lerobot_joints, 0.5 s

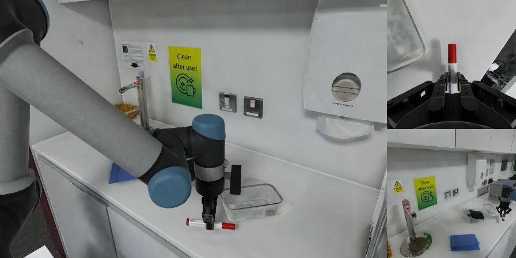R joints -219 -73 121 -138 -90 18, 463 -205 51, 1 0 -100, -84 -54 0, 17. Camera 45 -556 573, 66 63 -41, 68 -73 -3
{"j1.pos": -219.3, "j2.pos": -73.5, "j3.pos": 120.7, "j4.pos": -137.5, "j5.pos": -89.9, "j6.pos": 18.0, "grip.pos": 20}

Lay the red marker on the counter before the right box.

{"j1.pos": -219.3, "j2.pos": -71.2, "j3.pos": 121.6, "j4.pos": -140.5, "j5.pos": -89.9, "j6.pos": 18.0, "grip.pos": 0}
